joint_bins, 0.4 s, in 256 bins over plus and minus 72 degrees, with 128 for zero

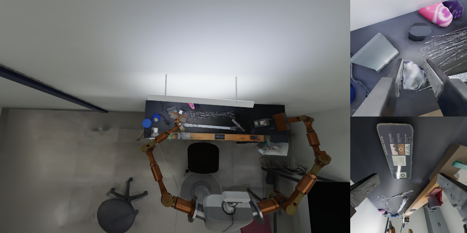R joints 51 39 -43 -38 143 81 71, 628 -571 109, -8 32 -94, -98 -21 2, 84. L joints -28 47 -20 -81 -66 78 -36, 694 324 103, 38 -13 -92, -32 -95 0, 26. Camera 456 387 1507, 15 -1 -99, 3 -100 2

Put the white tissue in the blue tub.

128 128 128 128 128 128 128 255 132 113 124 131 122 127 139 47
